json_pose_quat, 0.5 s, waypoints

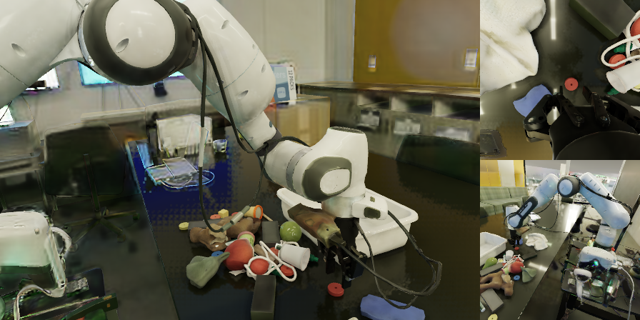R 690 58 41, -2 0 -100, 0 100 0, 53. Camera 268 -431 528, 36 89 -30, 92 -39 -7
{"arm": {"position": [0.690, 0.058, 0.041], "rotation": [0.009, -0.002, -1.000, -0.002], "gripper": 0.053}}

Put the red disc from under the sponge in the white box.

{"arm": {"position": [0.688, 0.058, 0.013], "rotation": [0.007, -0.002, -1.000, -0.002], "gripper": 0.052}}
